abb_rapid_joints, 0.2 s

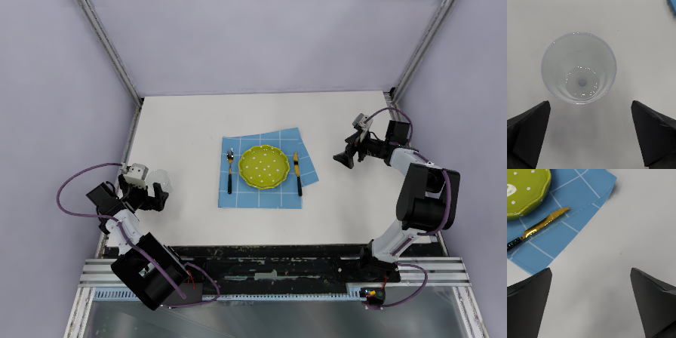R joints -14 98 57 -7 -59 -43, 405 -268 111, 54 75 -39, 81 -59 -2, 88. L joints 46 61 28 -18 50 42, 249 394 100, 83 -25 -49, -28 -96 3, 88. Camera -162 26 955, 50 3 -87, 0 -100 -3
T_ROB_R: MoveAbsJ [-14.2,98.4,56.7,-6.7,-58.5,-43.3], vmax, fine, tool0;
T_ROB_R: g_MoveTo 88.3;
T_ROB_L: MoveAbsJ [45.9,60.8,28.2,-18.0,50.4,41.9], vmax, fine, tool0;
T_ROB_L: g_MoveTo 87.7;

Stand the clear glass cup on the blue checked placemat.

T_ROB_R: g_MoveTo 89.0;
T_ROB_L: MoveAbsJ [42.9,64.0,26.2,-9.1,46.1,37.6], vmax, fine, tool0;
T_ROB_L: g_MoveTo 88.7;
